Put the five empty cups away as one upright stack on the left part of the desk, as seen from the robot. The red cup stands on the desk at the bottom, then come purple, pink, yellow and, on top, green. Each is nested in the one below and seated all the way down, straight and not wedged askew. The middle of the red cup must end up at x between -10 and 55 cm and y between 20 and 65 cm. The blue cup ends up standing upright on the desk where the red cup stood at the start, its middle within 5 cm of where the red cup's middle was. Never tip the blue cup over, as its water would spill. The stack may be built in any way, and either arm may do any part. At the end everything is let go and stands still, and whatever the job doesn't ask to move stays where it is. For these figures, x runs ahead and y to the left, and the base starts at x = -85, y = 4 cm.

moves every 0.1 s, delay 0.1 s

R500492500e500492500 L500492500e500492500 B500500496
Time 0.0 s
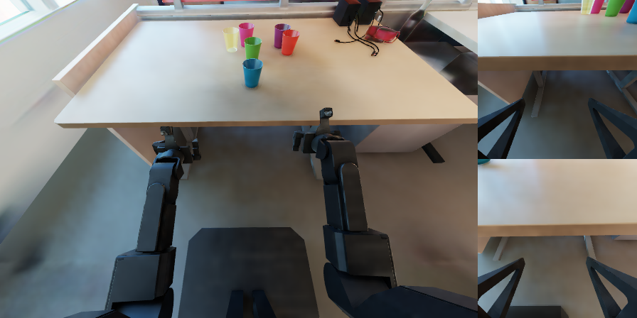C560 R562611334499562578600500501099e574607224 L447611331497537593600502502099e439607211

R500486500e500486500 L500485500e501486500
R500479500e500479500 L500478500e501479500
R500474500e500474500 L500473500e501474500
R500470500e499470500 L500469500e500470500
R500466500e499466500 L500466500e500466500
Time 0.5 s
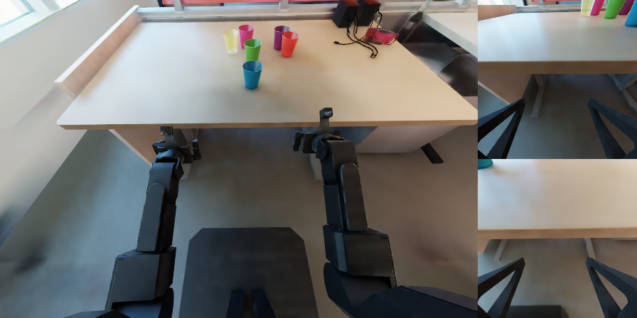C560 R562610334499562578600500501099e574607224 L447611331497538593600502502099e439607211

R500462500e500462500 L500461500e501462500
R499457502e499458500 L500457501e501458500
R500456503e499454500 L500456502e501454500
R501455504e499450498 L499455502e501450500
R501456503e499446496 L500454503e501446499
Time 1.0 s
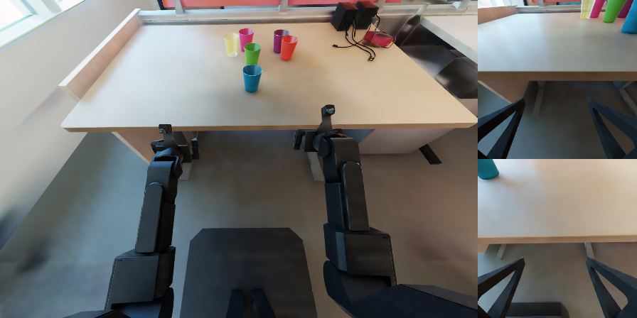C560 R563608342499563578600501501099e575608233 L448610338496539592600502503099e441608219

R501456502e499442494 L499454503e501442498
R501456502e499438492 L500455503e501438497
R500456503e498435491 L500455502e502434496
R499463503e497438490 L501462503e503437495
R499470503e496441488 L500468503e504440494
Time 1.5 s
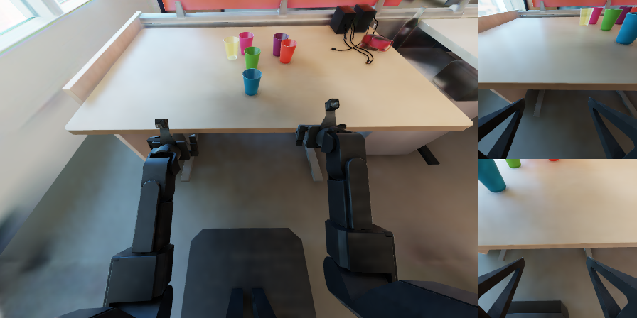C559 R564603339500563578600501500099e574607232 L448604337497539592600502502099e438607219

R500470501e496437486 L500468502e504436493
R500474500e496440486 L500471501e504439493
R500469500e496436486 L500467502e504435493
R500473500e496439486 L500471502e504438493
R500468501e496435486 L500466502e504434493
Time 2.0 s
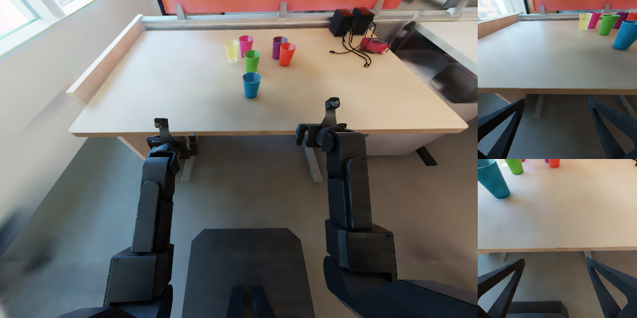C560 R561603339499562578600501501099e573608232 L445604335496538592600502504099e438608217

R500471501e496438486 L500469502e504437493
R500474501e496441486 L500471502e504440493
R500470501e496437486 L500468502e504436493
R500474500e496440486 L500471502e504439493
R500469500e496436486 L500467502e504435493
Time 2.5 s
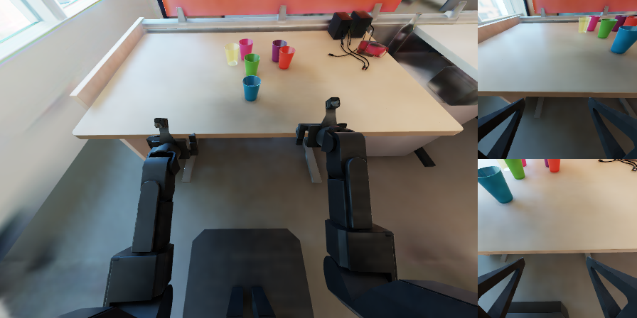C559 R562604340501562578600501498099e571609233 L446605339499538593600502501099e435609222

R500473500e496439486 L500470501e504438493
R500468501e496435486 L500466502e504434493
R500471501e496438486 L500469502e504437493
R500474501e496441486 L500471502e504440493
R500470501e496437486 L500468502e504436493
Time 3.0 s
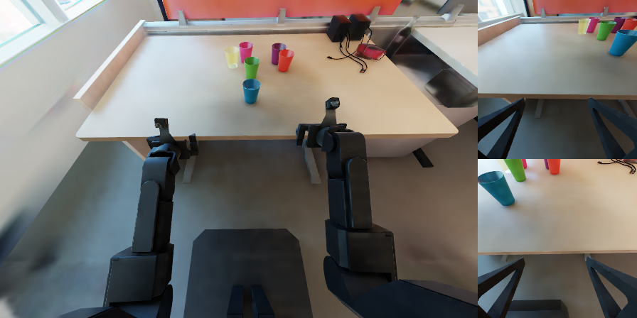C560 R558602335500562578600501500099e569608228 L442604333497538592600502502099e433607215

R500474500e496440486 L500471501e504439493
R500470501e496436486 L500467502e504435493
R500473500e496439486 L500471501e504438493
R500468501e496435486 L500466502e505434493
R500472500e496438486 L500469502e504437493
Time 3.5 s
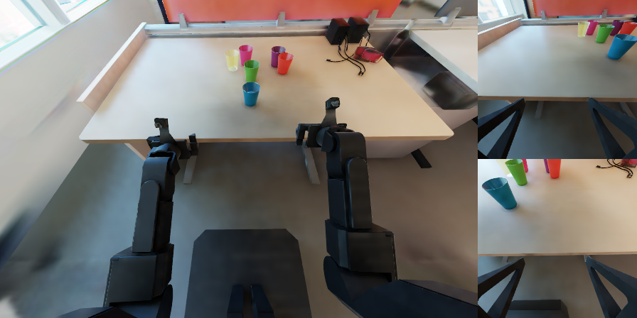C560 R564599336499562578600501501099e576604229 L448601332496538592600502504099e440604214

R500474501e496441486 L500472502e504440493
R500470501e496437486 L500468502e504436493
R500474500e496440486 L500471501e504439493
R500470501e496436486 L500467502e504435493
R500473500e496439486 L500471502e504438493
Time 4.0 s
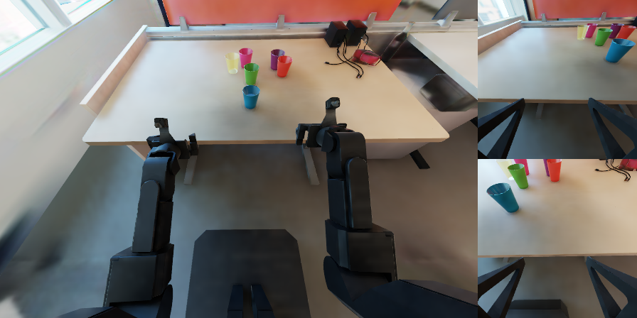C560 R562606340499562578600501500099e574611233 L446607337496538592600502503099e438610219

R500468501e496435486 L500466502e504434493
R500472500e496438486 L500469502e504437493
R500474501e496441486 L500472502e504440493
R500470501e496437486 L500468502e504436493
R500474500e496440486 L500471501e504439493
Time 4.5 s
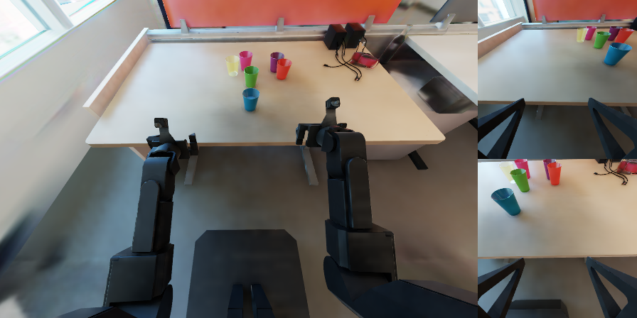C560 R562602341499562579600501500099e573607234 L446603337496538593600502503099e437607219

R500470501e496436486 L500467502e505435493
R500473500e496439486 L500471502e504438493
R500468501e496435486 L500466502e504434493
R500472500e496438486 L500469502e504437493
R500474501e496441486 L500472502e505440493
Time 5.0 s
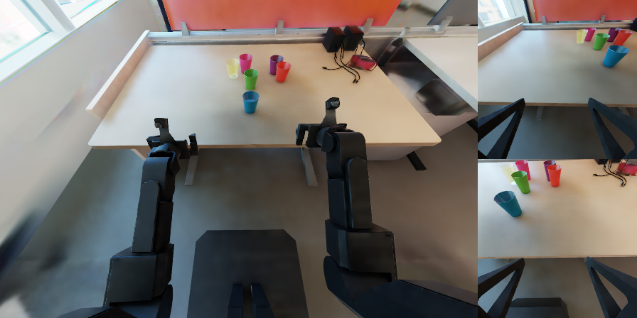C560 R562603339499563578600501501099e574608232 L446605336496538592600502503099e438608218

R500470501e496437486 L500468502e505436493
R500474500e496440486 L499471501e504439493
R500470501e496436486 L499467502e504435493
R500473500e496439486 L499471501e505438493
R500473501e496440486 L499471502e505439493
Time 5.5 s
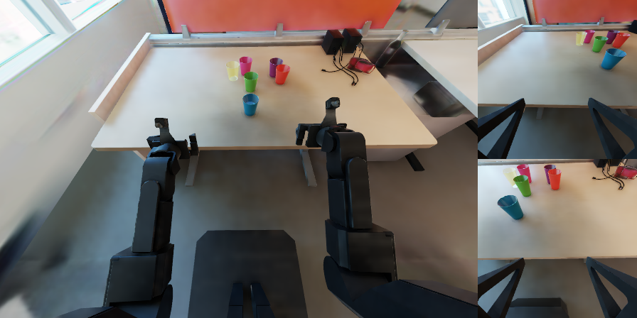C559 R563601339500562578600501499099e573606232 L447603337498538592600502502099e437606219

R500477500e496443486 L499474502e504442493
R500480500e496446486 L500477501e505445493
R500482500e496449487 L499481501e504448493
R501486499e496452487 L499485500e504451493
R500488498e496455487 L499485500e504454494
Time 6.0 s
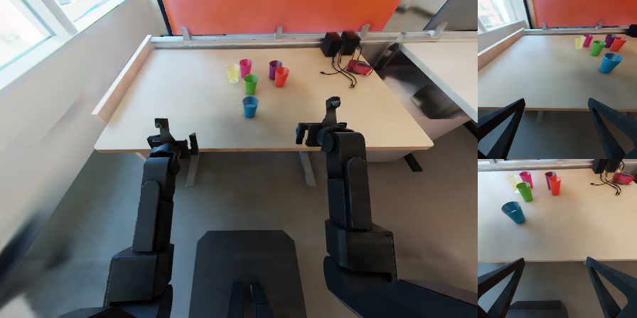C560 R559604338499560580600501501099e572609230 L443606333496536593600502503099e436609214

R500490497e496458488 L499485499e504457494
R500488497e497461489 L500485499e504460494
R500486498e497464491 L500486498e504463494
R500484500e497466493 L500486498e504466495
R500484500e497469495 L500485499e503469496
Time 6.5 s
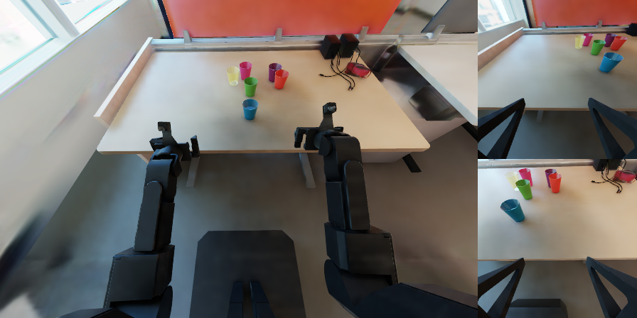C559 R562607341499561579600500501099e574607231 L446608337497537593600502502099e438607218

R499484500e497472495 L500483500e503472498
R499484499e498475496 L501483500e503475498
R499484499e498478497 L501484500e503478498
R500484500e499481499 L500485500e502481499
R500485501e499484499 L500486500e501484499
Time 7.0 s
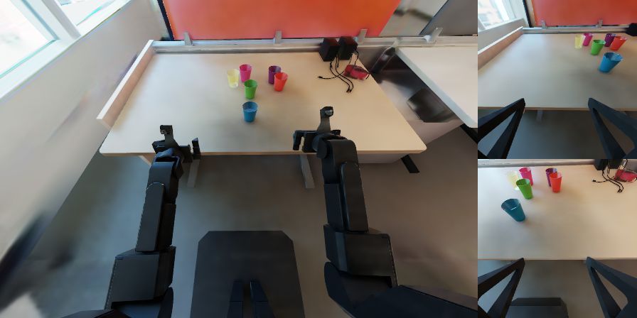C560 R565611338499562578600501500099e576609227 L450612336498538593600502501099e440609216

R500488501e499487499 L500488500e501487499
R500491501e499490499 L501491500e501490499
R500494501 L500494500
R500496502 L501496500
R500497502 L500498501
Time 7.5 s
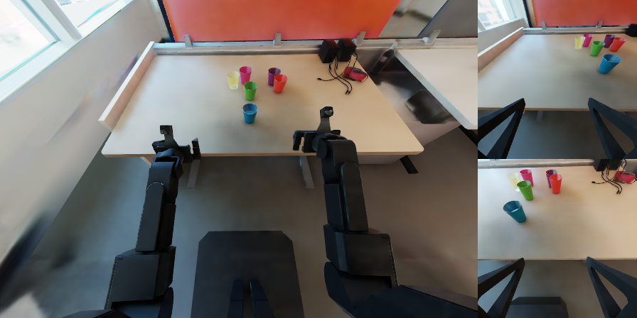C560 R557612337499562578600501501099e568610227 L442613335498538592600502502099e433609215

R500497502 L501498501
R500497502 L501498500
R500497502 L501497500
R500497501 L501498500
R500498501
R500498501
R500498501
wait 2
B505501503
B510501505
B515501507
B519502506
B520502506
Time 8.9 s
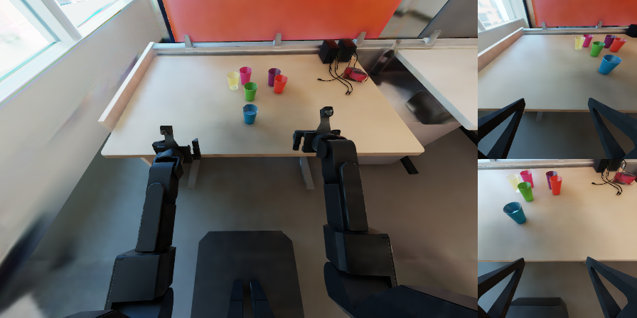C560 R557612338499562579600501501099e568610228 L442613336498538593600501502099e433609216

B520502507
B520502508
B520502508
B520502508
B521502508
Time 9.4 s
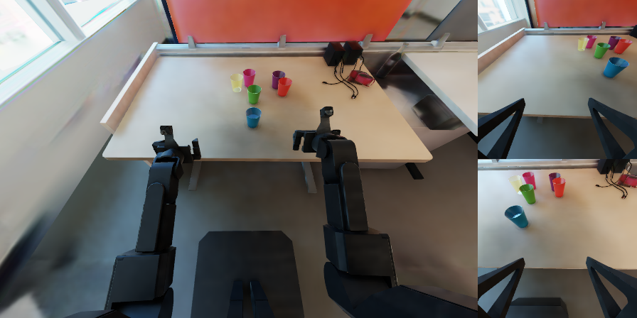C560 R559611335499562579600501501099e571609225 L444613332498538593600501502099e436609212

B521502507
B521502507
B520502507
B520502508
B520502508
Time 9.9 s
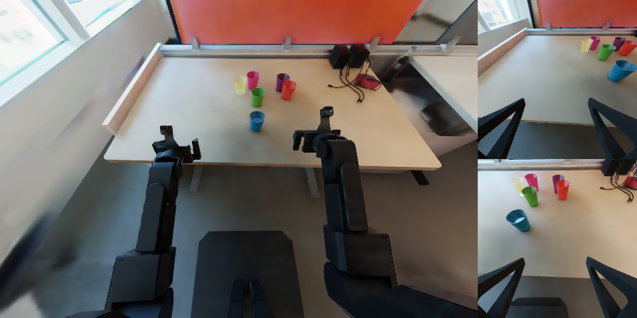C560 R561612339499562579600501500099e572609229 L445613337498538593600501502099e437609216

B520503508
B520503508
B520502507
B521502507
B521502508
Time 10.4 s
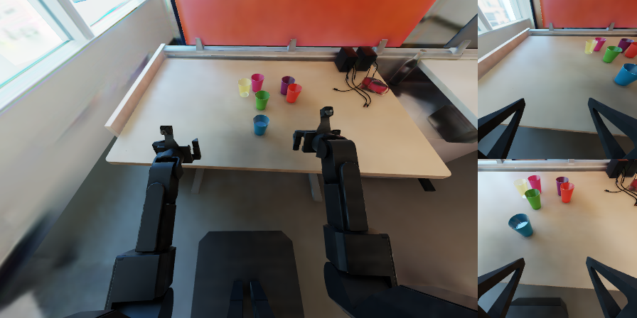C560 R559612344499562579600501501099e571610234 L444613341497538593600501502099e436609221

B521502508
B521502508
B520502507
B520502507
B520502507
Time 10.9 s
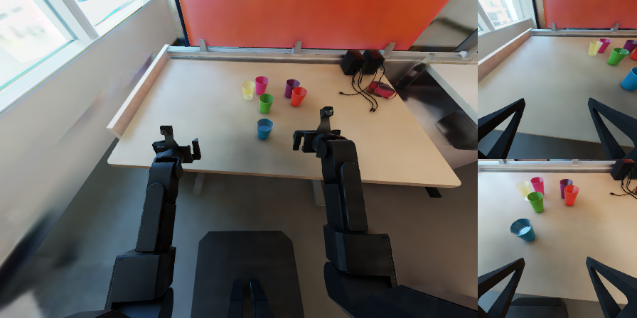C559 R560610342499562579600501501099e571608232 L445612339497538593600501502099e437608219

B520502508
B520502508
B520502508
B520502508
B520502507
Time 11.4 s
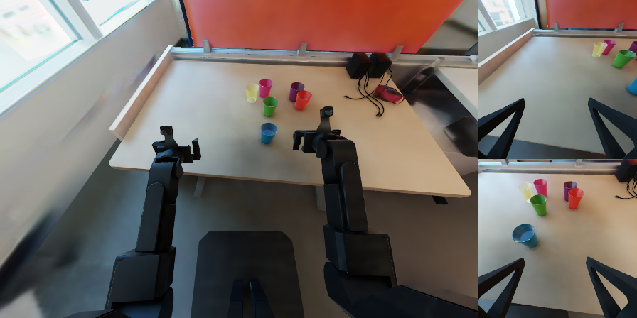C560 R565609340499562579600501501099e576607230 L449610337498538593600501502099e441606217

B521502507
B521502507
B521502508
B521502508
B520502508
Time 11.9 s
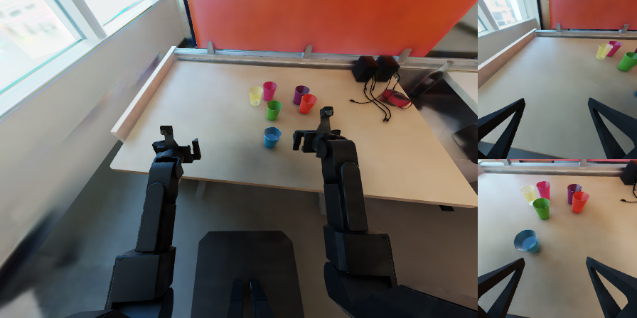C560 R561610340499562579600501501099e573608230 L446611337497538593600501502099e438607217

B520502508
B520502507
B520502507
B520502508
B520502508
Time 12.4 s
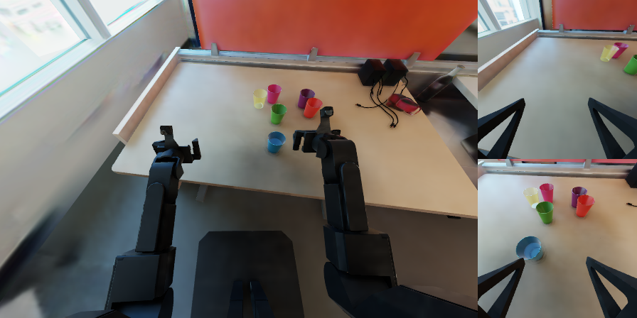C559 R561610340500562579600501500099e571608230 L445612338498538593600501501099e436608218

B521502508
B521502507
B521502507
B521502507
B520502508
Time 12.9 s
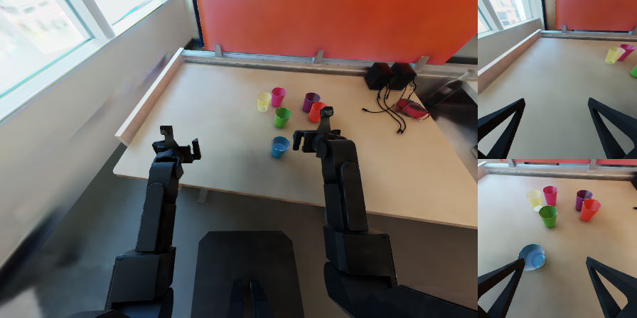C560 R562610339499562579600501501099e573608229 L447612337498538593600501502099e439608217

B520502508
B520502508
B520502508
B520502507
B520502507
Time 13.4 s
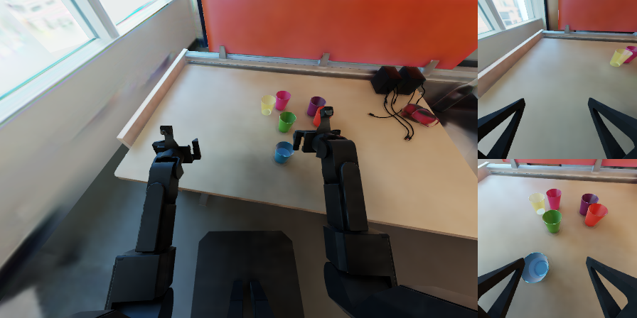C560 R557611340498562579600501501099e569609230 L442612336497538593600501503099e435608216

B521502508
B521502508
B521502508
B521502507
B520502507
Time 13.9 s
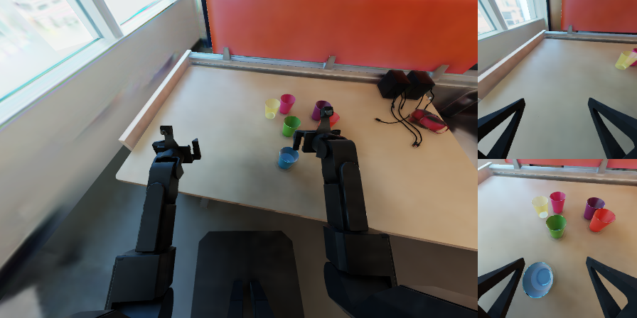C559 R562610340499562579600501500099e572607229 L446611337498538593600501502099e438607217

B520502507
B520502508
B520502508
B520502508
B520502508
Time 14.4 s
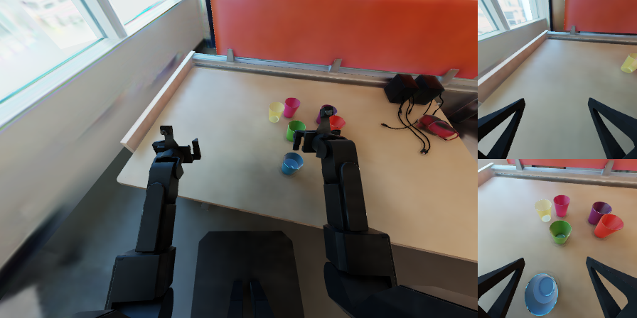C560 R559612338499562579600501501099e570610228 L443613335497538593600501502099e436609215

B521502508
B521502507
B521502507
B521502507
B520502507
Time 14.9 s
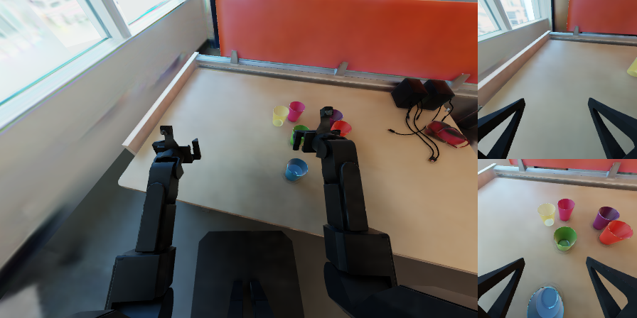C560 R562611340499562579600501501099e574609230 L447612337497538593600501502099e439609217

B520502508
B520502508
B520502508
B521502508
B521502507
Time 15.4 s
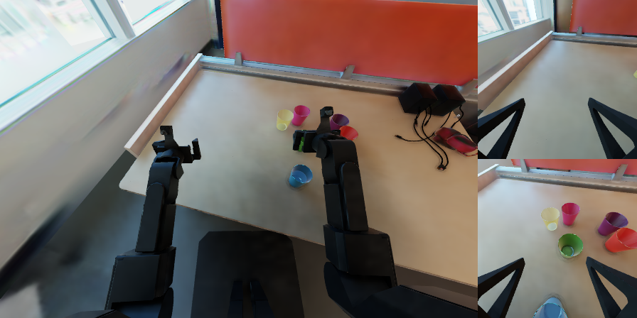C560 R561611340499562579600501501099e573609230 L446612337497538593600501502099e438609217

B521502507
B521502507
B520502508
B520502508
B520502508
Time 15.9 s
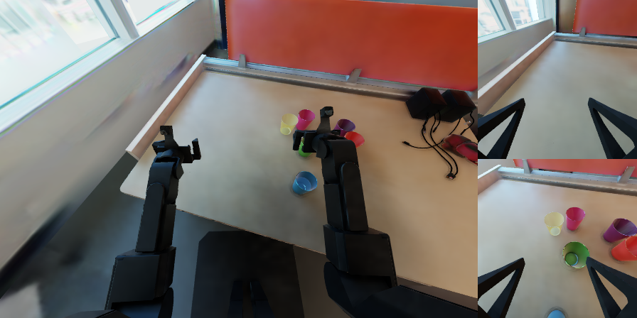C559 R562609342499562579600501501099e574607232 L447610338497538593600501502099e440606218

B520502508
B520501507
B521501507
B516501505
B511501503
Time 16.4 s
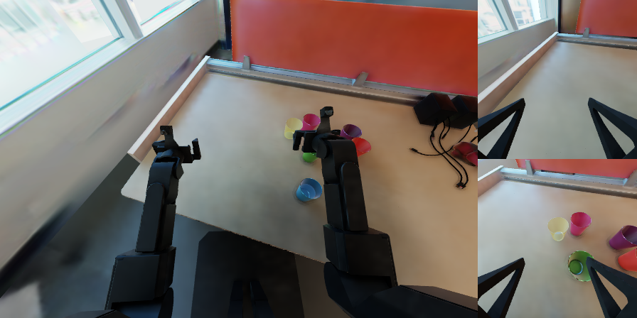C559 R561609342499562579600501501099e572607231 L445611339497538593600501503099e438607218

B506501502
hold
hold
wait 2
R506504509
R512508517500502500500
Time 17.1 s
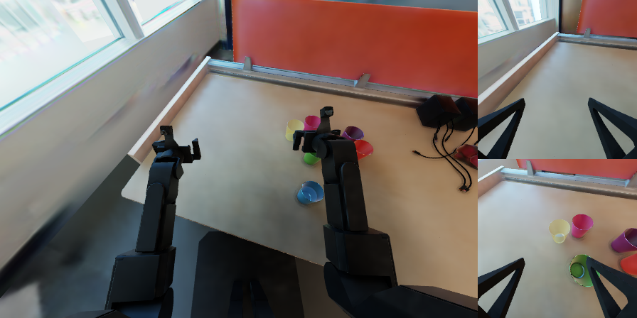C560 R563609340499562579600501501099e574606231 L447610336497538593600501503099e440606216

R517511524497509501500
R518510525496515502500
R514510526496517503500
R509512524495516503500
R512512525495517503500
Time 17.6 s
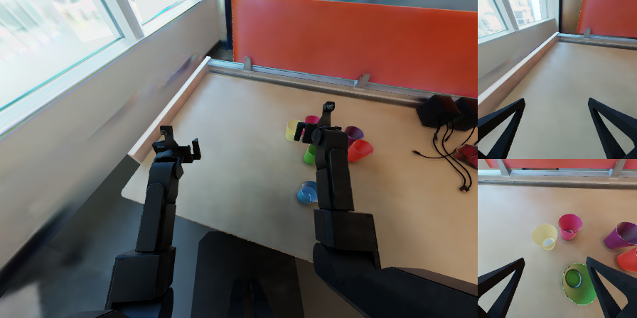C560 R571614350514565574598502480099e569606241 L447610336497538593600501503099e440606216

R513512525496517503500
R512513525496516503500e493490536
R511513524495516503500e497488537
R512512525494515502500
R512509526495516502500
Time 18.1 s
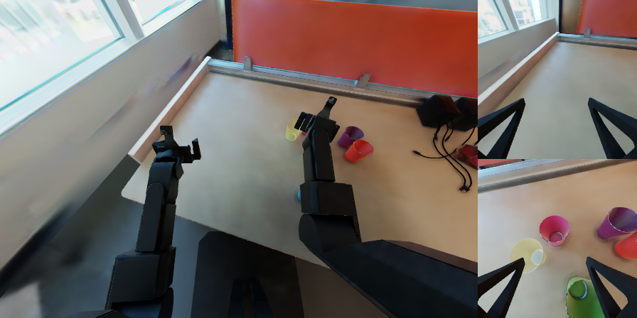C560 R579620361533572561586504449099e562602257 L447610336497538593600501503099e440606216

R509511525495516503500
R510513524494516503500e498476543
R512513523494516503500e503471545
R512512524494515503500
R512510519495510502500
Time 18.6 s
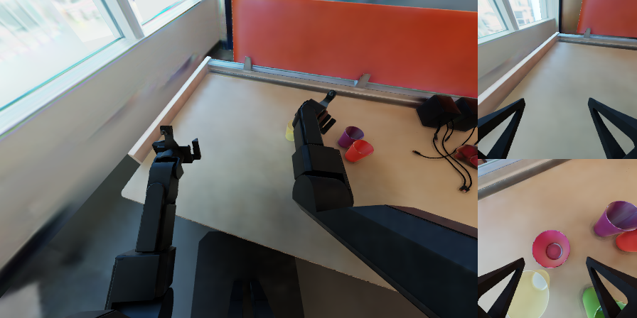C560 R585624374548576544566502425099e559591278 L447610336497538593600501503099e440606216

R508510514496504502500
R507509504498502501500
R507507498
R508500499
R508498500
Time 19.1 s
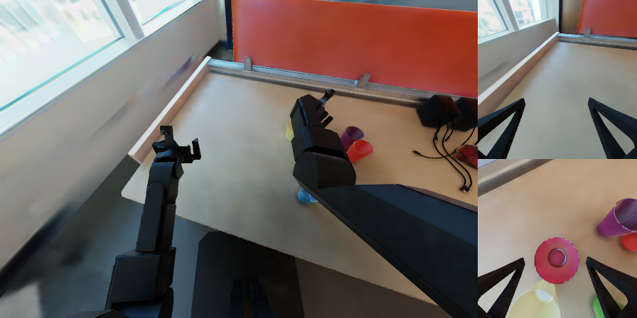C560 R586627379549578539562500421099e559584287 L447610336497538593600501503099e440606216

R508498500
R507498500
R506497500
R502497501
R501497502
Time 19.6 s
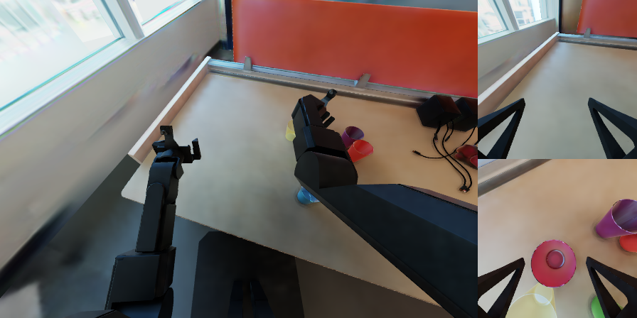C560 R588628378549578538561500421099e560584287 L447610336497538593600501503099e440606216

R501497501
hold
hold
hold
R500505500
R499510501
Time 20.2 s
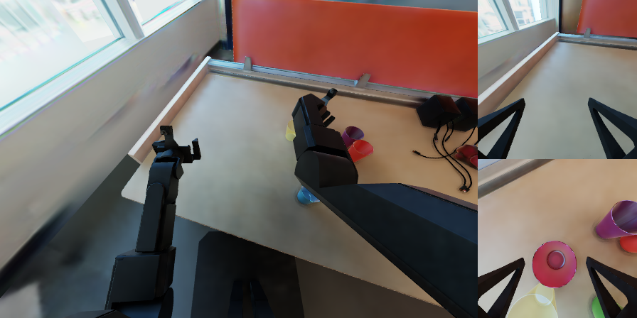C560 R588627379549578539561501421099e560583287 L447610336497538593600501503099e440606216

R497516500
R496516501
R496513501
R497510500
R498506500
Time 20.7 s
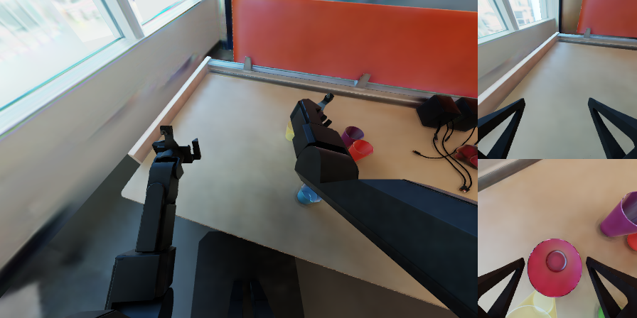C560 R588633379550578538560501420099e560582289 L447610336497538593600501503099e440606216

R499503500
hold
R499499501
R499499501
R499499501
R499499501
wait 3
R499499500500500501470
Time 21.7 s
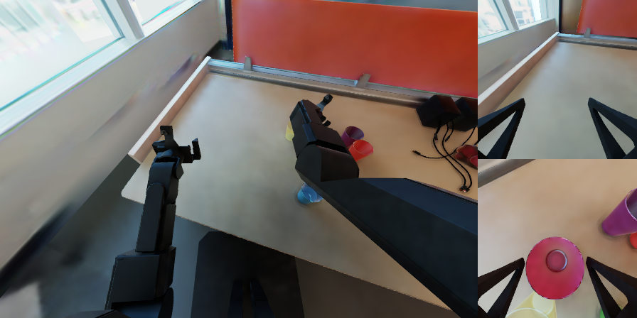C560 R588634379549578538560501420099e560582289 L447610336497538593600501503099e440606216

R499499500500500501470
R500498501500500500484
R500499500500500500493
R500499500500500500493
R500499500500500500493
R501488500
R501476500
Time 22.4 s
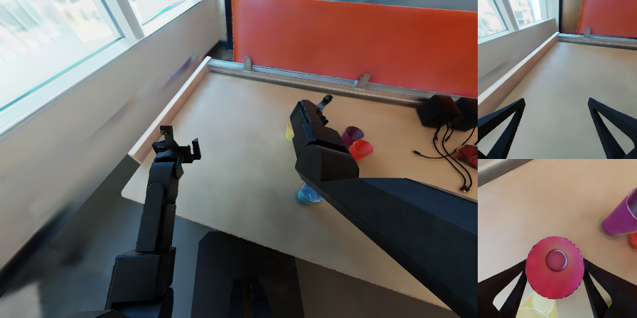C560 R587634379548580537560501420077e560582289 L447610336497538593600501503099e440606216

R503462500502496497490
R503455498502492497490
R508459492503489497490
R512459491504486497490
R514465487503484496490e533516473
